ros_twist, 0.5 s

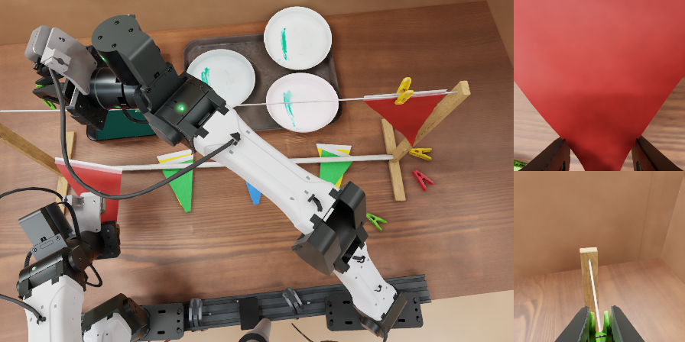R 346 290 391, 15 97 -17, 99 -15 -1, 13. L 192 312 68, 43 1 -90, 6 -100 2, 38. Camera 50 -6 853, 32 -2 -95, -5 -100 0

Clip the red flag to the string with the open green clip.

right_twist: {linear: {x: 0.000, y: 0.000, z: 0.000}, angular: {x: 0.00, y: 0.00, z: 0.00}}
right_gripper: {position: 0.000}
left_twist: {linear: {x: 0.104, y: -0.003, z: 0.119}, angular: {x: -0.15, y: -0.89, z: 0.16}}
left_gripper: {position: 0.025}
